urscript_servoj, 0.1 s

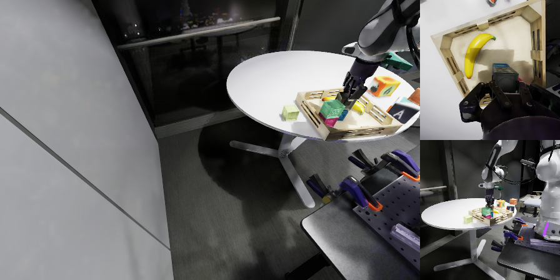R joints -27 18 2 -135 -1 153 -75, 465 -210 98, -1 0 -100, -78 63 1, 48. Camera 139 544 543, 65 -24 -72, -43 -90 -8
servoj([-0.4672, 0.3206, 0.0383, -2.3506, -0.0107, 2.6753, -1.3168])
rq_move(115)

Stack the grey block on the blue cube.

servoj([-0.4673, 0.3206, 0.0391, -2.3506, -0.0111, 2.6753, -1.3137])
rq_move(207)
